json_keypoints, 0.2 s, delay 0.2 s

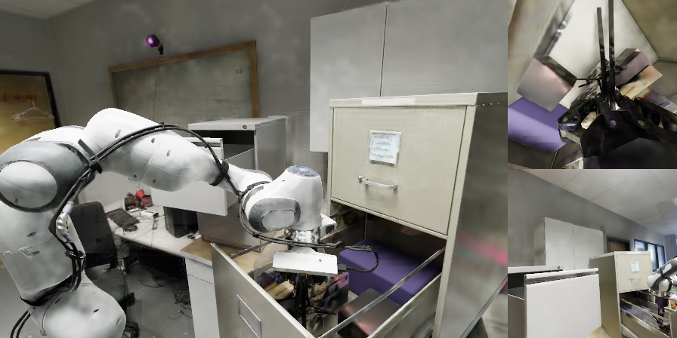R 397 -336 282, 13 5 -99, -35 94 1, 33. Camera -150 -576 768, 80 55 -25, 56 -83 -4
{"arm": {"points": [382.0, -342.8, 401.0, 406.5, -361.3, 282.0, 387.7, -311.4, 282.3]}}

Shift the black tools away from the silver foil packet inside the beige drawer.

{"arm": {"points": [432.7, -360.8, 421.4, 454.1, -364.0, 302.9, 446.9, -344.9, 302.9]}}
